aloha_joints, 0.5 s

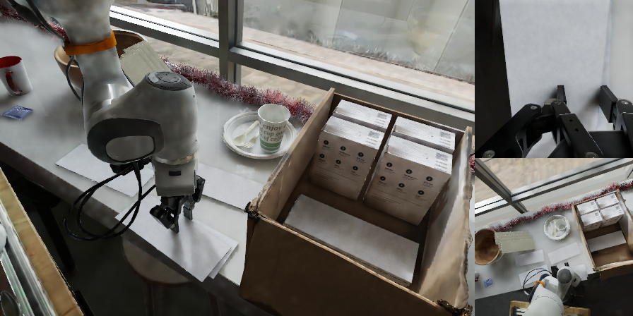R joints -19 24 -5 -153 -2 176 59, 348 -155 17, -5 -1 -100, 98 19 -5, 40. Camera 134 -542 603, 52 53 -68, 73 -69 2
[-0.325, 0.425, -0.079, -2.665, -0.029, 3.073, 1.034, 0.45]

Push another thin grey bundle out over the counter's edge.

[-0.362, 0.423, -0.047, -2.674, -0.014, 3.099, 1.012, 0.45]
